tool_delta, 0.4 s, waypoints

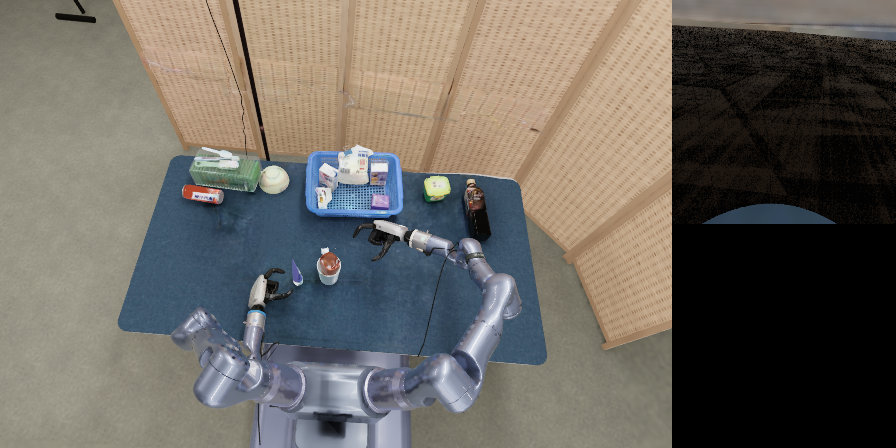R 113 1170 534, -81 12 -58, -58 -1 81, 90, tips -38 79 130, -49 152 135, -46 76 90, -56 72 72, -63 75 51. L -143 1302 465, 90 -4 43, -43 6 90, 66, tips 27 85 124, 46 139 137, 39 78 82, 46 79 64, 56 80 46. Camera 1359, 2 88 47, 100 -2 0

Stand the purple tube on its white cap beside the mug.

R500500500500500500506t500501500 L468499442499501500506t500500500i500500500
